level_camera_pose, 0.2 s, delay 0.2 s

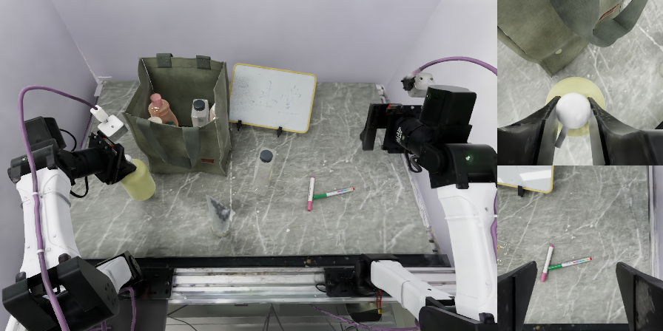R 330 533 410, -3 57 82, 100 0 3, 88. L -280 641 383, 54 57 62, 75 1 -66, 30. Camera 852, 3 86 51, 100 -4 0
R582633352497557582600500503088 L430660346554557562575501434030

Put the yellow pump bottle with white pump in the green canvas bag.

L426659345540559570587501450000
